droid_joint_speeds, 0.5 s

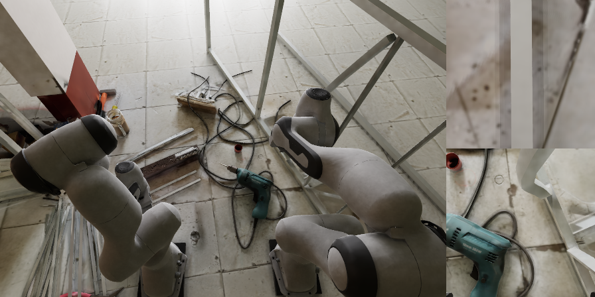R joints 1 -38 0 -159 1 119 45, 323 -253 313, -3 2 -100, 0 -100 -2, 78. L joints 44 18 -7 -167 52 175 93, 235 355 20, -14 -6 -99, -88 -45 15, 11. Camera -186 38 1127, 54 -3 -84, -4 -100 1

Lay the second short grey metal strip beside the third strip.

[0.00, 0.00, 0.00, 0.00, 0.00, 0.00, 0.00, 0.00, 0.01, 0.01, 0.00, 0.00, 0.02, 0.01, 0.01, 0.70]
